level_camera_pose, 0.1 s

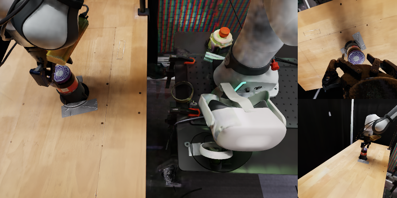R -268 492 340, 0 100 0, -27 0 -96, 88. Camera 621, 0 89 46, 100 0 0
R433623335500600500473500404088

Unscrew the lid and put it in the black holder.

R432623335500600501473501404088
